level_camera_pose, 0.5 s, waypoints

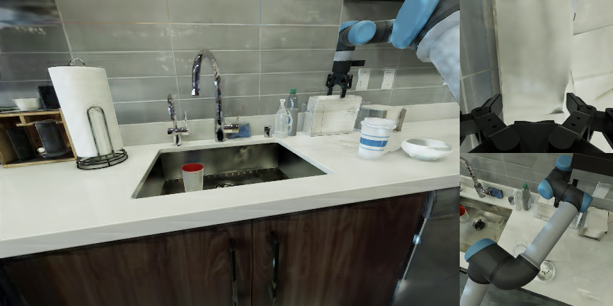R 525 52 960, -2 99 10, 17 11 -98, 85. Camera 239, -1 33 94, 100 4 0
R631513490498599510517511402085

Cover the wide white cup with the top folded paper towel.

R632513488498599515516515402085
